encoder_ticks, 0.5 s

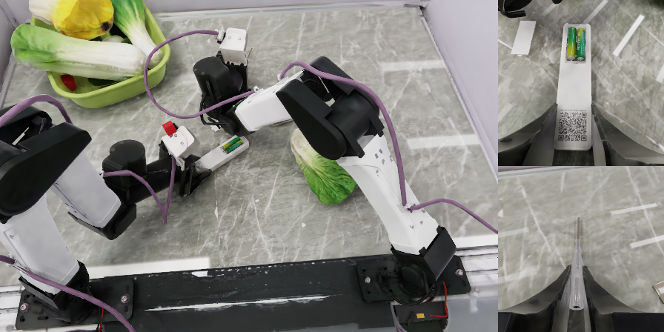R joints 42 143 90 36 60 10, 519 -23 42, 94 -32 -14, -31 -95 8, 14. L joints -32 105 13 73 23 7, 264 77 23, 55 -78 -29, -82 -57 0, 35. Camera -130 9 715, 48 -4 -87, -8 -100 0
2524,3673,3067,2459,2728,2163,14,1682,3242,2192,2883,2313,2128,35

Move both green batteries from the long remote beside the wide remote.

2532,3719,3085,2532,2690,2155,0,1682,3242,2192,2883,2313,2128,20
